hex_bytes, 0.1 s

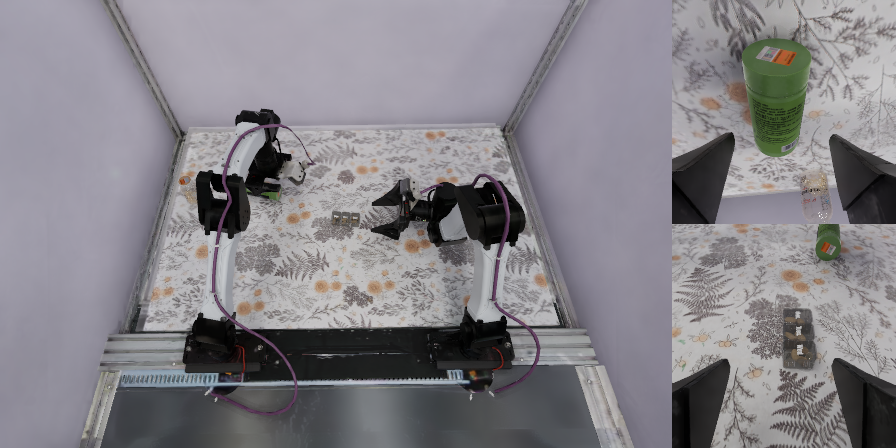R 105 888 546, -100 1 7, 7 0 100, 86. L -230 895 670, 3 100 -2, -22 -1 -98, 80. Camera 966, -1 86 51, 100 1 0

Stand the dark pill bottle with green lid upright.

8008008008008008000007FF7F3818800800800112
